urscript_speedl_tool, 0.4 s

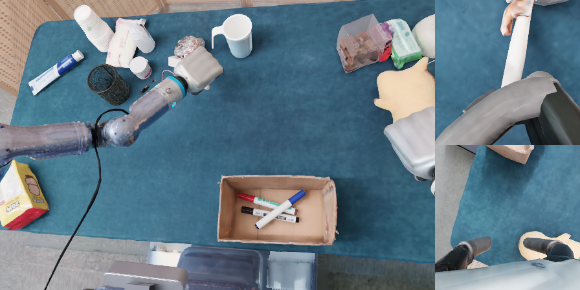R 227 621 148, 3 99 -10, -37 10 93, 43, tips -14 94 120, -31 131 144, -34 76 91, -46 75 79, -60 76 58. L -178 767 403, -8 100 6, 75 2 66, 17, tips 0 98 110, 20 123 138, 25 79 87, 42 76 78, 55 79 64. Camera 859, -18 94 29, 98 18 0

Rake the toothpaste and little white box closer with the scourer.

speedl(in_tool([0.000, 0.000, 0.000, 0.00, 0.00, 0.00]), a=5) # right
rq_move(136) # right
set_thumb([0.000, 0.000, 0.000]) # right
set_index([0.000, 0.000, 0.000]) # right
set_middle([0.000, 0.000, 0.000]) # right
set_ring([0.000, 0.000, 0.000]) # right
set_little([0.000, 0.000, 0.000]) # right
speedl(in_tool([-0.053, -0.104, -0.002, 0.00, 0.01, 0.00]), a=5) # left
rq_move(255) # left
set_thumb([-0.001, 0.001, -0.002]) # left
set_index([0.000, 0.000, 0.000]) # left
set_middle([0.000, 0.000, 0.000]) # left
set_ring([0.000, 0.000, 0.000]) # left
set_little([0.000, 0.000, 0.000]) # left
